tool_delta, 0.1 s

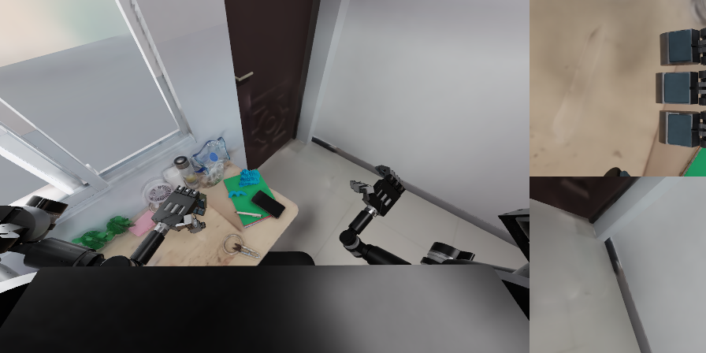R 468 723 492, -19 75 64, -98 -6 -21, 114, tips -112 -40 144, -162 -174 130, -136 -195 131, -109 -214 123. L -271 712 301, 7 99 -10, -35 12 93, 41, tips -111 65 131, -108 112 132, -83 130 131, -61 150 125. Base. Camera 819, -1 81 59, 100 1 0

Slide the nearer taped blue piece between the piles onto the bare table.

R500500500t500500500i500500500m500500500r500500500 L552466505500507503499t500500500r499501500 B500500500
